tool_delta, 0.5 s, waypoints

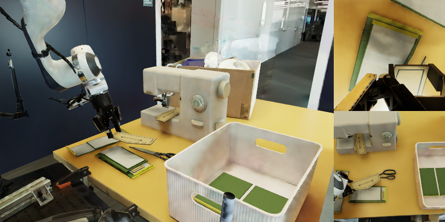R -206 412 903, 33 94 -12, 38 -1 92, 52. Camera 493, 0 33 94, 100 0 0

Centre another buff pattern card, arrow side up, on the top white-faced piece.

R525482513516500538461
